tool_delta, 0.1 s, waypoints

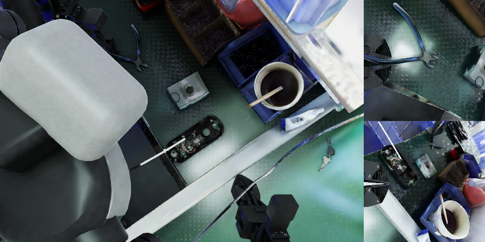R 143 949 78, -16 66 74, 97 24 0, 0. L -217 1097 473, 45 87 -21, -41 -1 -91, 11. Camera 1111, 0 97 23, 100 0 0

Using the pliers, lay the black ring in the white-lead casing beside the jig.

R500500501499500500500 L534495464504504514489
